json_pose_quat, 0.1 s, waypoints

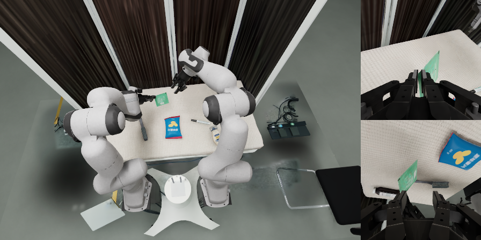R 584 -23 241, -26 59 -76, -93 -38 2, 43. L 574 136 174, 50 -66 -56, -55 -74 38, 6. Camera -180 -47 1235, 47 0 -89, -5 -100 -2
{"right": {"position": [0.584, -0.023, 0.241], "rotation": [0.185, -0.778, 0.526, 0.289], "gripper": 0.043}, "left": {"position": [0.574, 0.136, 0.174], "rotation": [0.301, 0.862, -0.193, 0.359], "gripper": 0.006}}

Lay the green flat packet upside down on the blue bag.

{"right": {"position": [0.574, -0.020, 0.250], "rotation": [0.199, -0.752, 0.543, 0.316], "gripper": 0.042}, "left": {"position": [0.562, 0.136, 0.184], "rotation": [0.287, 0.846, -0.224, 0.390], "gripper": 0.000}}
